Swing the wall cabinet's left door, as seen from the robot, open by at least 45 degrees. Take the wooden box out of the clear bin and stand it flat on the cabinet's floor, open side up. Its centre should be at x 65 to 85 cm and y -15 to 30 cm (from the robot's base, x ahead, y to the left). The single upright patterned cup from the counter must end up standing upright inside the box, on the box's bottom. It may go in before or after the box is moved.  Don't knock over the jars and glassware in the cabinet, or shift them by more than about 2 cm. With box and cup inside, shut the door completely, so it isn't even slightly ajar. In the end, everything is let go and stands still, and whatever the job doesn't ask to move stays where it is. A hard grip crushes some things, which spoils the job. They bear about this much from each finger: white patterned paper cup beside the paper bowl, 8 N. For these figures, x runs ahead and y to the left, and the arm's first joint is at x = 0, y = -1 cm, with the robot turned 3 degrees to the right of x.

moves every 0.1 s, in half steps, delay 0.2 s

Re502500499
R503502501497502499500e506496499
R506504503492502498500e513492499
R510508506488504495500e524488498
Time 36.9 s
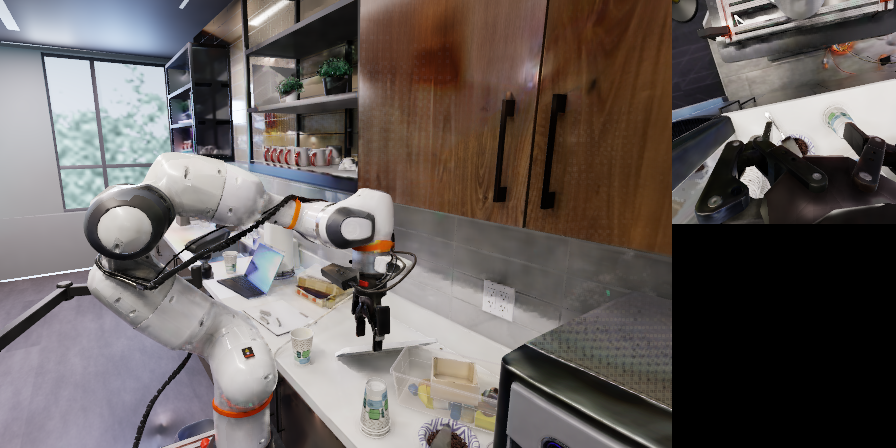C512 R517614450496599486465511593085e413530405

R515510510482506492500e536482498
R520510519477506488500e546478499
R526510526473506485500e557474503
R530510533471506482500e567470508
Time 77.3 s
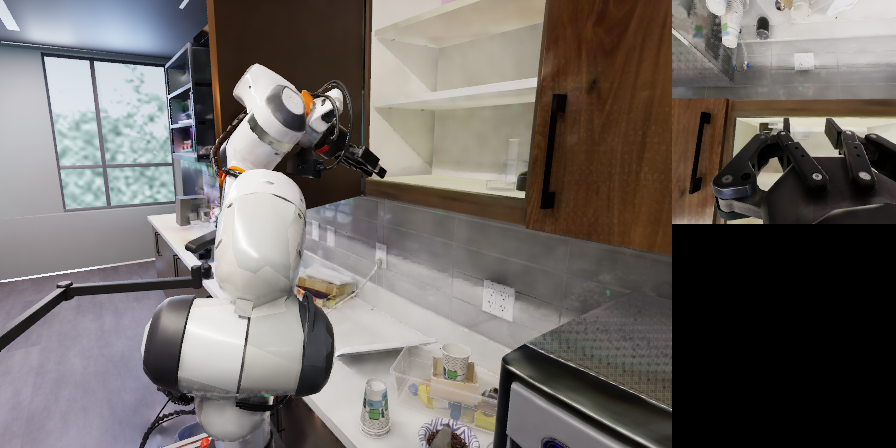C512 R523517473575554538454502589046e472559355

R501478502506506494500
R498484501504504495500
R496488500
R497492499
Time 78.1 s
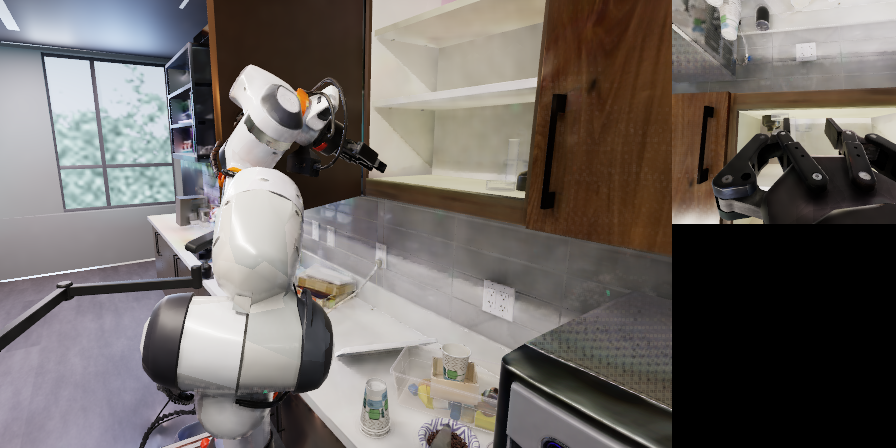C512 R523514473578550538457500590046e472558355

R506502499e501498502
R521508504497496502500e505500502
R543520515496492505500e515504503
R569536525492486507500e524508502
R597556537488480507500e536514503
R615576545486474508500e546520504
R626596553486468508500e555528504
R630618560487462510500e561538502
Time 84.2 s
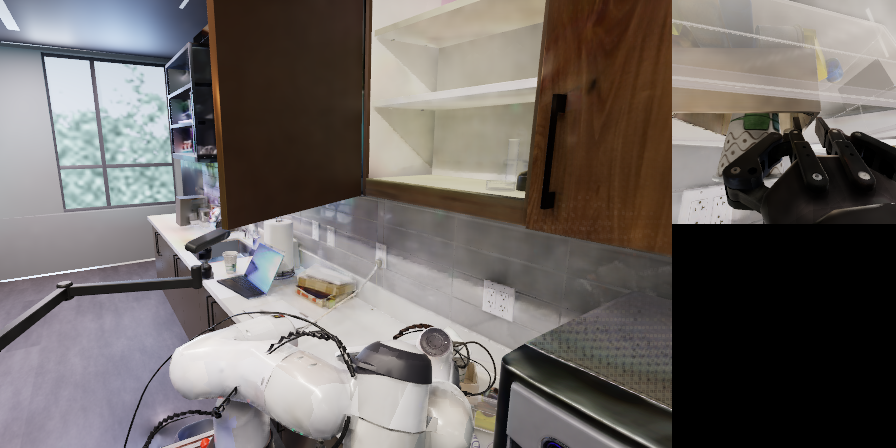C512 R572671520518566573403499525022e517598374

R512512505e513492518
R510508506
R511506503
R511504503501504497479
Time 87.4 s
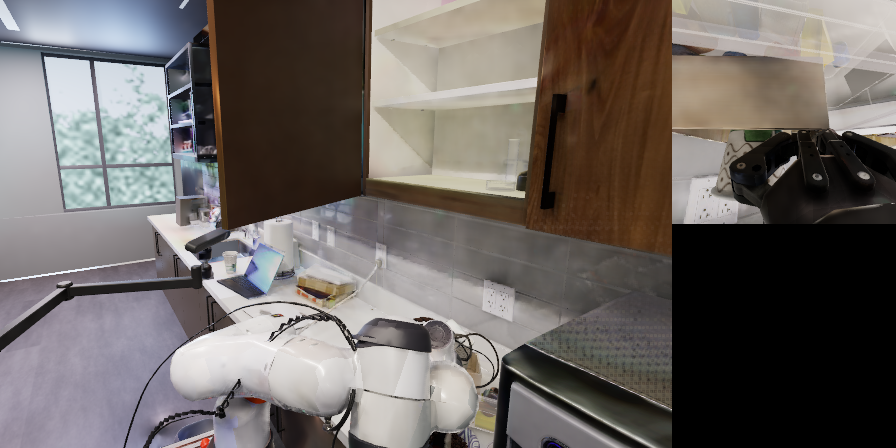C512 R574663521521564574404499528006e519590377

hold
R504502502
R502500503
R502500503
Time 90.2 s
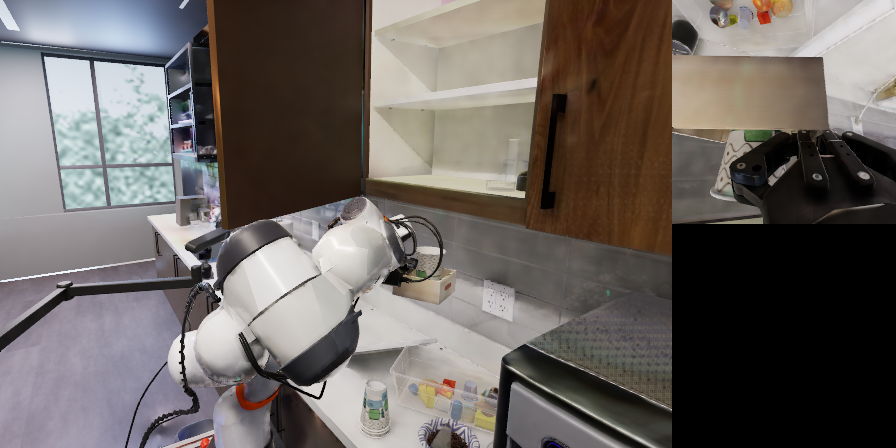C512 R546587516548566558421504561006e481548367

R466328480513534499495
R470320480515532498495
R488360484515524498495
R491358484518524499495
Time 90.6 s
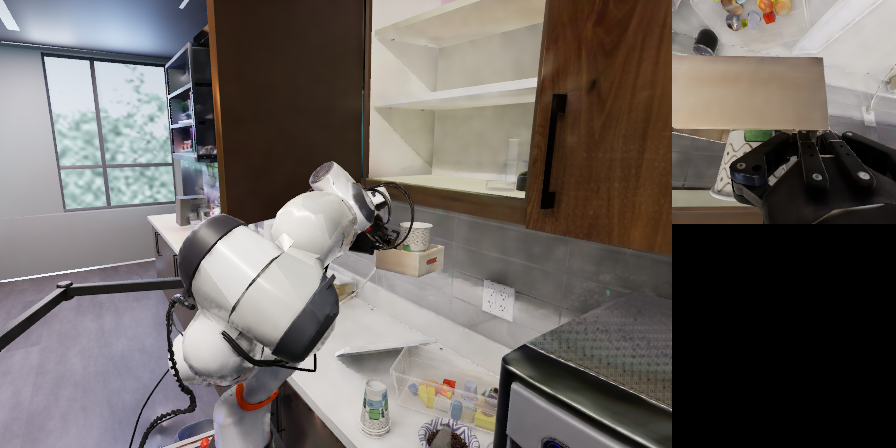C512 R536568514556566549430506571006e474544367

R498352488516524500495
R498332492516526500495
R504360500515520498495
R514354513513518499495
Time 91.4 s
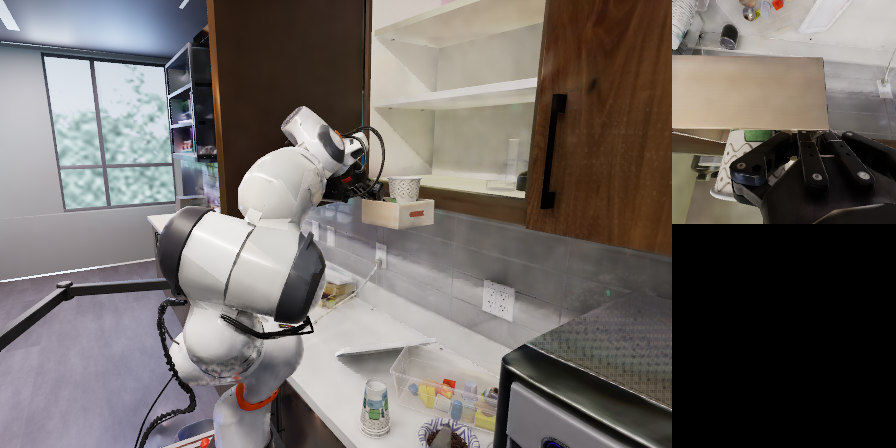C512 R531537512564564542442505581006e469537373

R559362531509506500495
R572358533509506500495
R586376543509504500495
R596396552509504500495
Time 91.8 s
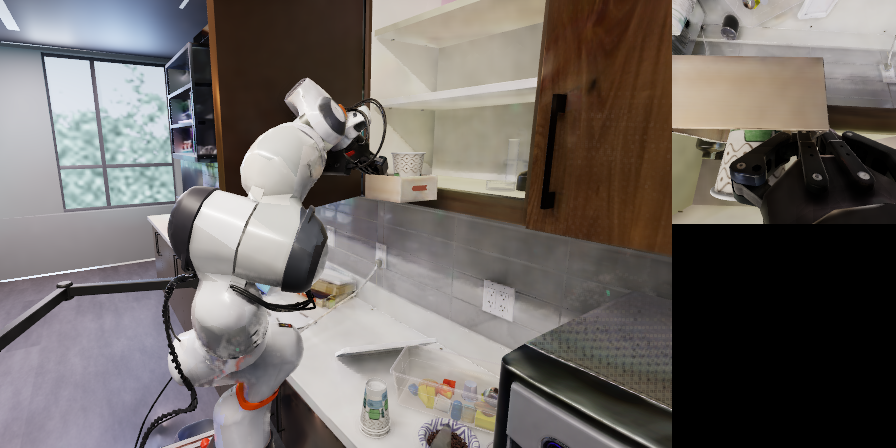C512 R535522517565564541444504583006e470531383

R596416552509506500495
R598434555511504499495
R599446557511504496495
R599454554511504496495
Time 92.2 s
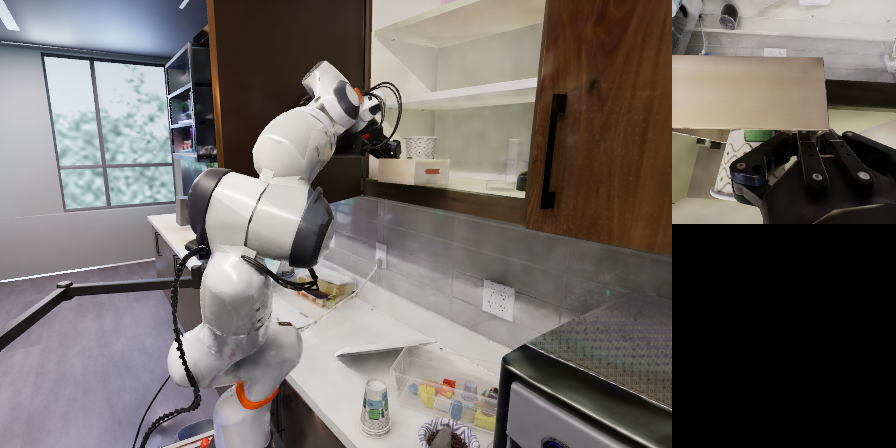C512 R545515525564565540444504583006e472526394

R602458555511504496495
R602456555511504496495
R598454552510504494495
R600454551510504494495
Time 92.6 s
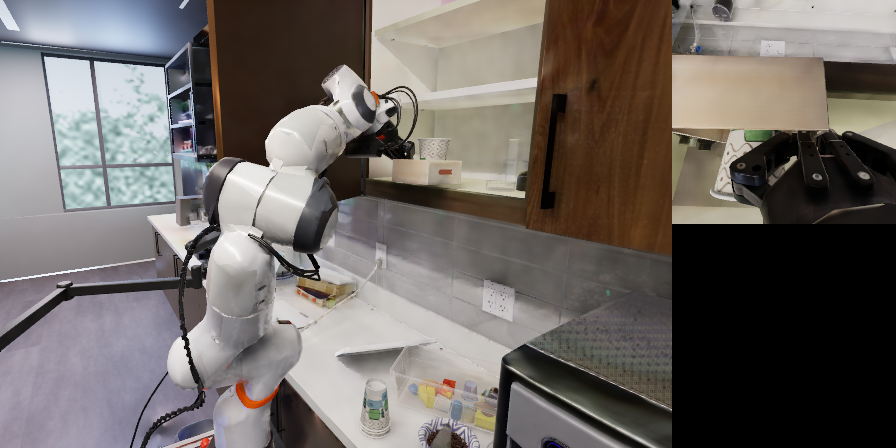C512 R556518534564566540444503583006e473523405

R602456550511504491495
R592452540511504491495
R581458530508506491495
R573462523508506493495
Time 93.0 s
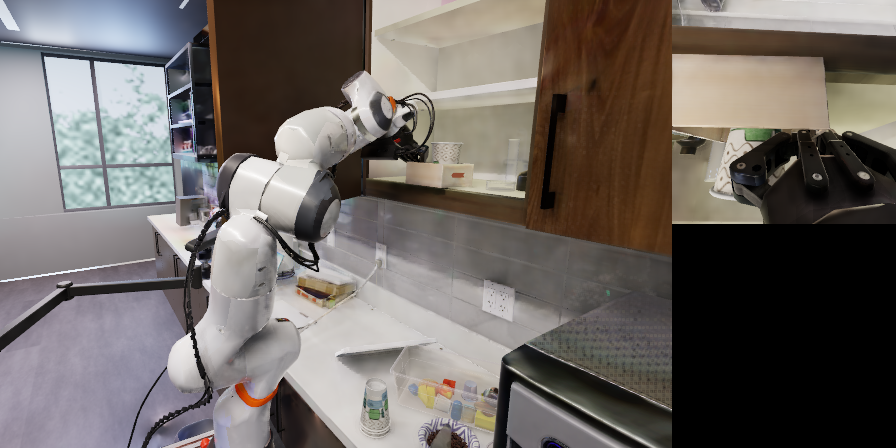C512 R567519543563566541443502582006e474522416

R562466516508506493495
R558474509508506493495
R547480501507506492495
R539486496506504494495e493500516
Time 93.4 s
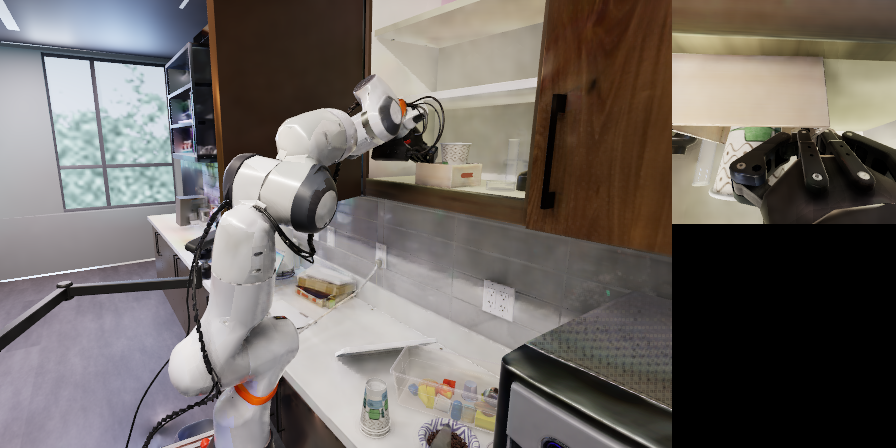C512 R574520548564565542444502583006e473521424

R532492491507504496495
R527498487505504497495
R526502485505504497495
R526506485505504497495
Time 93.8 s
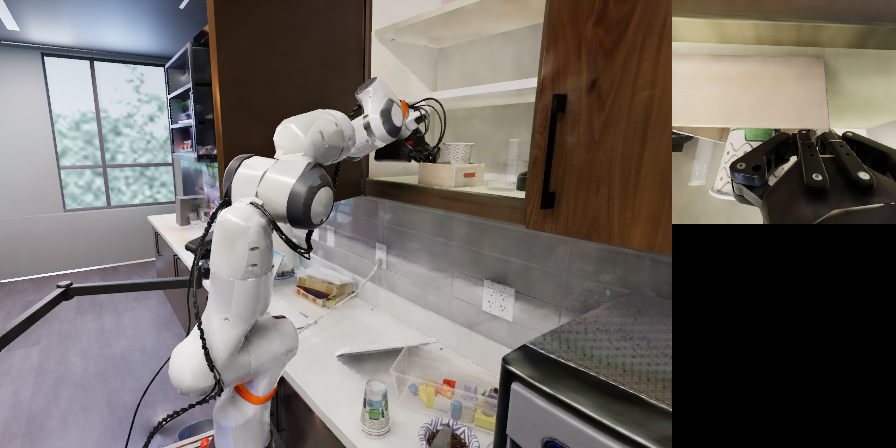C512 R575520549565564542444502583006e472521427

R526506485505504497495
R525508484505504497495
R525508484505504497495
R525508484503504498495
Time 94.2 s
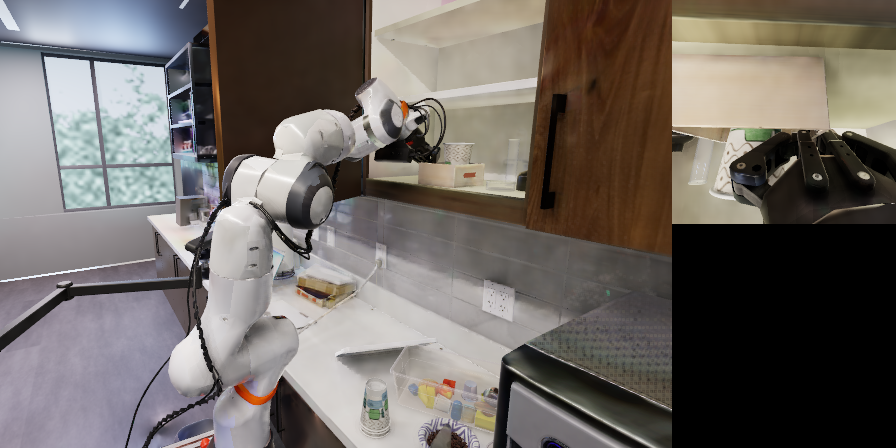C512 R575520549565563542444502583006e472521427

R525508484503504498517
R525508484503504498517
R525508484503504498517
R525494484505504497507
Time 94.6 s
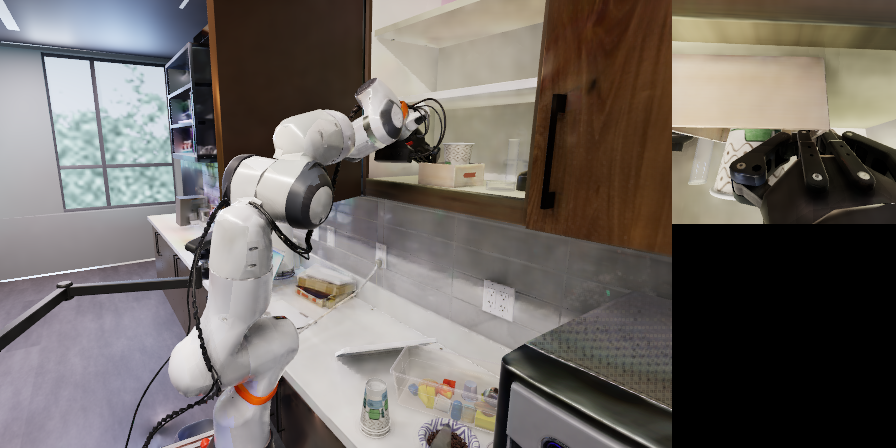C512 R575521549565564542444503583015e472521427

R523474487509504495500
R516472491510504497500
R507476496508502498500
R501480497
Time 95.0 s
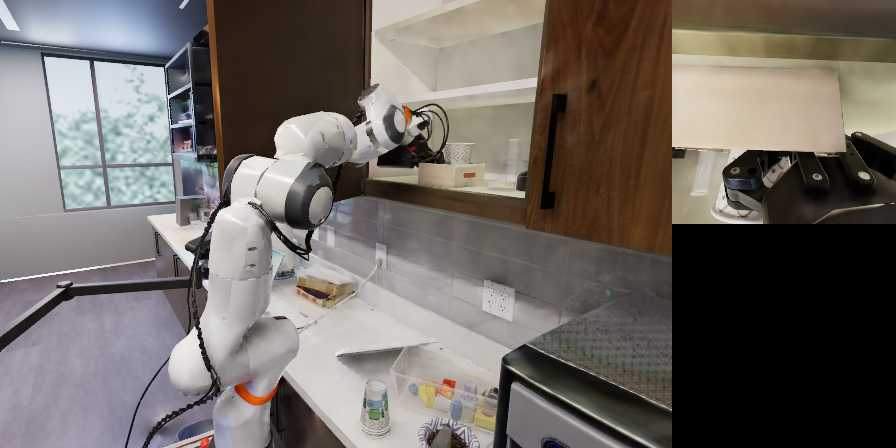C512 R578523547566563541446503584022e472521426

R499486498
R496490500
R493496504
R490496503
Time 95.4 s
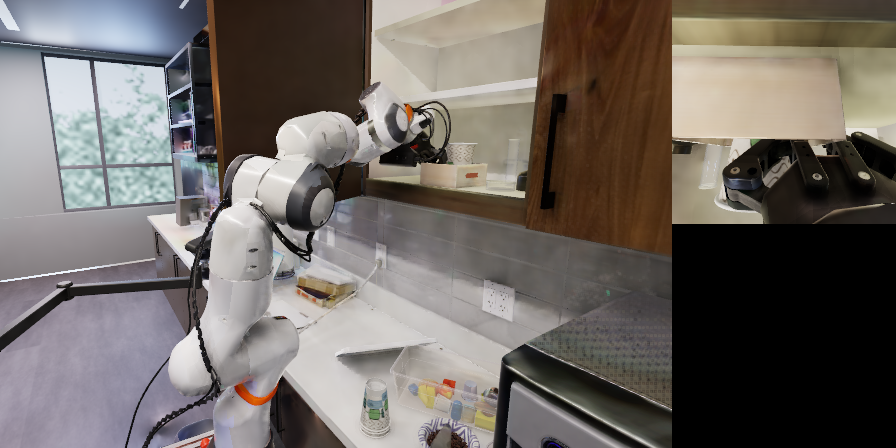C512 R579521546567562542446501584022e473521425

R489494501
R485484494
R482476489
R476466482
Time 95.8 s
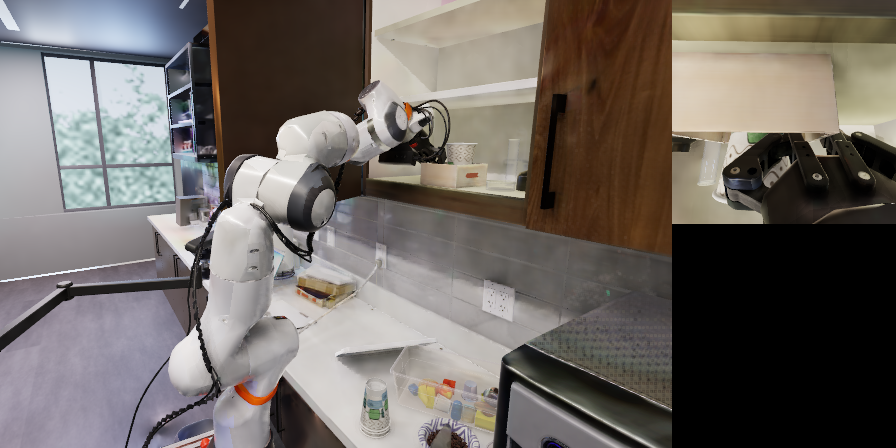C512 R578519547567561543446501584022e473521425

R470462476
R457462460
R444466446
R446478450
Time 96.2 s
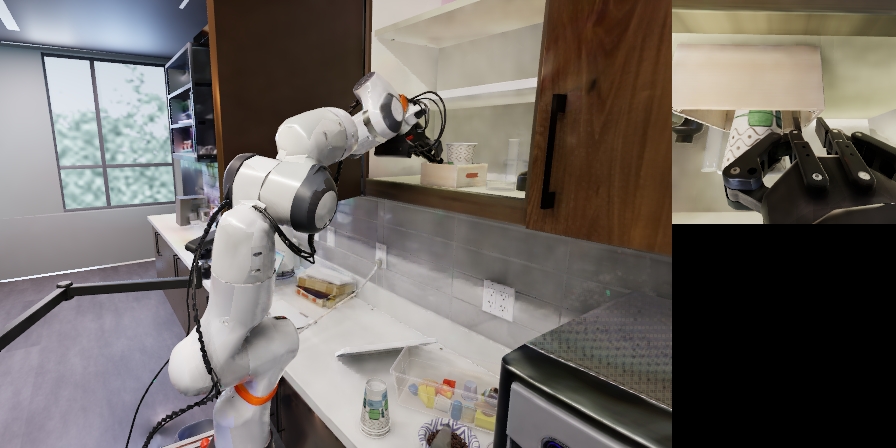C512 R574513545567561543446501584022e474521421

R445490451
R450508457
R454518464
R458524471
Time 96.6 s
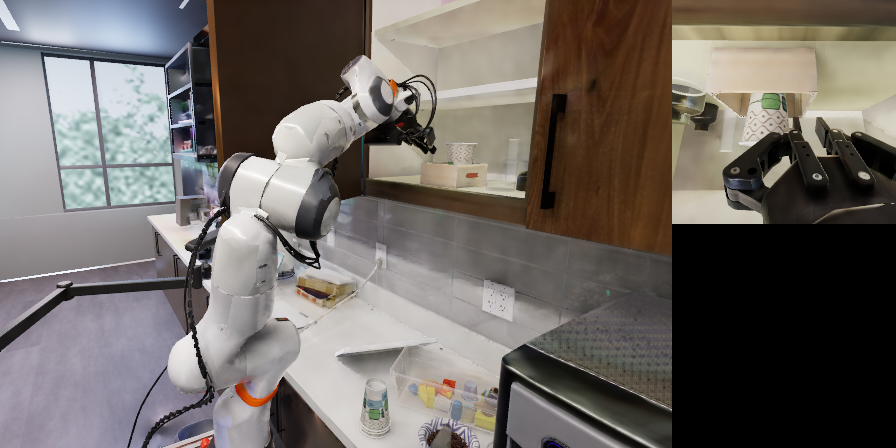C512 R566505537567560543446500584022e474522414

R464528477495500503500
R471530482495500503500
R476532486494500501500
R480532488492500502500
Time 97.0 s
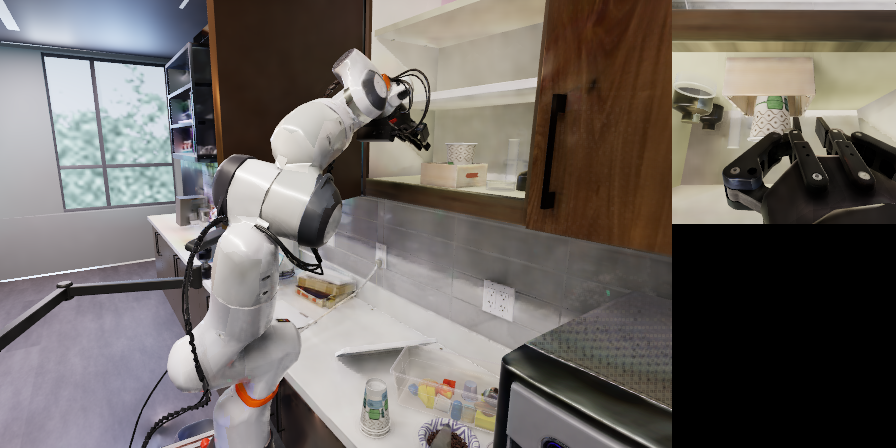C512 R561503533567560544446499584022e475523408

R480532488492500502500
R480530488492500502500
R480530488494502501500
R483532491494502501500
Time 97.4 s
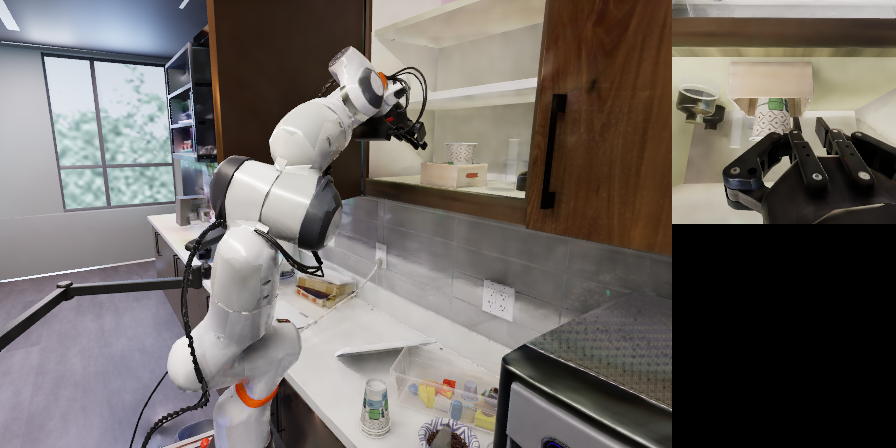C512 R559503531566560544445499584022e475524405

R487534493494502501500
R492536498492500502500
R495538498492500502500
R496538500492500502500
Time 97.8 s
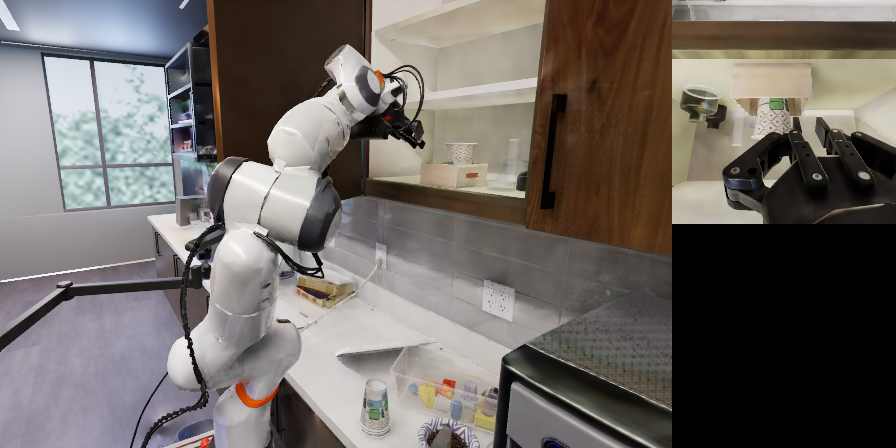C512 R557502530567560544445499584022e474524404

R494538501492500502500
R494532501494500501500
R496520500
R498508501
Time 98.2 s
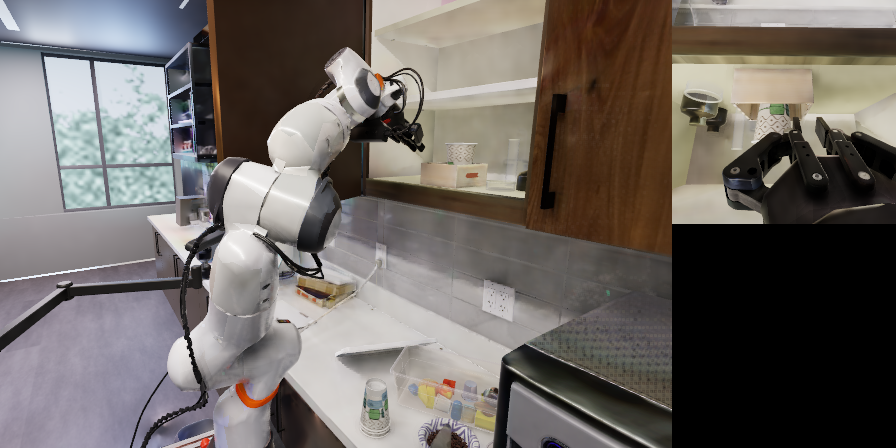C512 R557506530566561543445501584022e474524403

hold
hold
hold
hold
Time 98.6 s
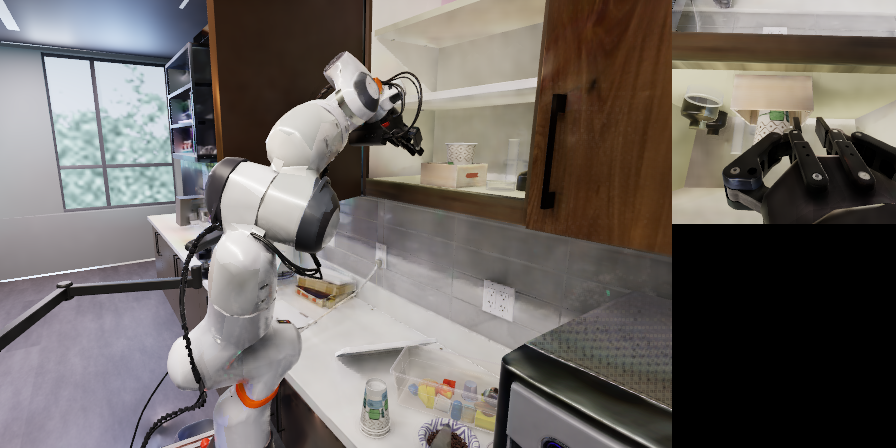C512 R557507530567562542446502584022e474524403

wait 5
R496498498
R491498492
R470498471499496503500
R449498451496494505500
R451504450496494505500
R443508440496492505500
R439512433494490506500
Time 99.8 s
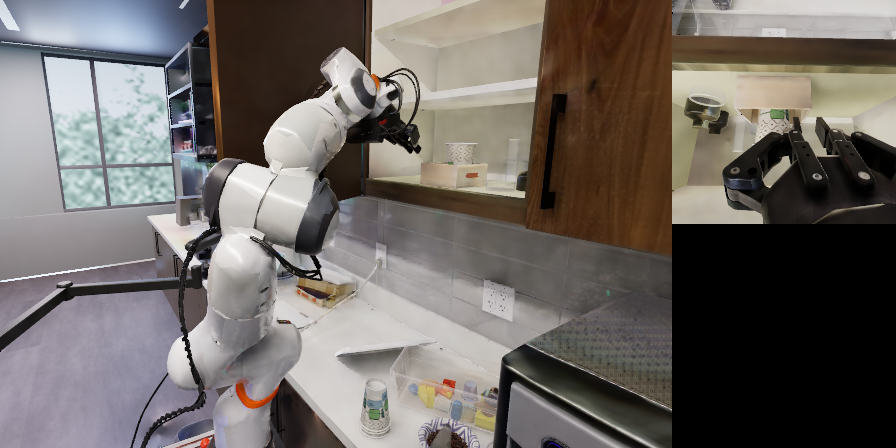C512 R552505526565562543445501583022e473525399

R435516429493490504500
R430516425491490505495
R427516424490488503495
R430518425490488503495
